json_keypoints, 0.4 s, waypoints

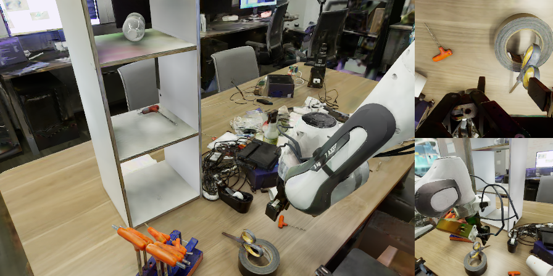R 384 -99 214, 17 -7 -98, -7 99 -8, 51. Camera 61 432 836, 65 -54 -53, -63 -77 0
{"arm": {"points": [362.8, -90.7, 331.5, 386.2, -133.9, 216.5, 380.9, -63.5, 210.7]}}

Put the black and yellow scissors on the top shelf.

{"arm": {"points": [379.1, -53.4, 277.9, 401.7, -96.3, 162.5, 401.2, -25.0, 158.0]}}
